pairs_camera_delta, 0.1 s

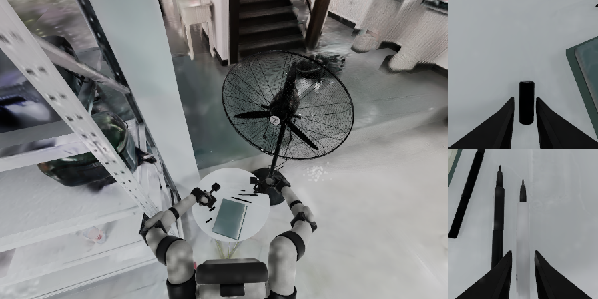R 201 267 1281, -54 50 67, 6 -77 63, 24. L -78 328 1250, 27 38 89, 75 49 -44, 23. Camera 1182, -3 -64 -77

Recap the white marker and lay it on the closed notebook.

R: position x=+0 y=+1 z=+0 rotation rx=-0.2 ry=+0.1 rz=+0.1 grip=+1 | L: position x=+0 y=+3 z=+1 rotation rx=-0.2 ry=+0.0 rz=+0.1 grip=+1
